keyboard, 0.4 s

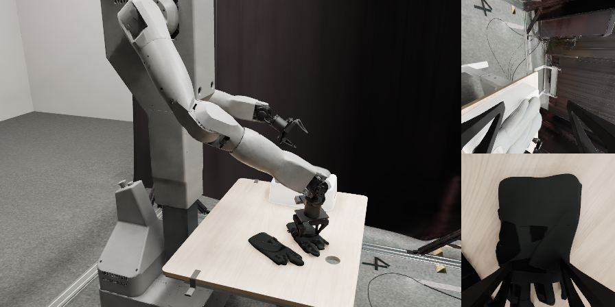R 280 788 1318, -4 99 16, 96 -1 27, 66. L 323 610 1863, 80 54 -27, 50 -84 -19, 89. Base. Camera 813, 0 34 94, 100 0 0

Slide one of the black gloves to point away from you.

R> a19 f1 w41 q16
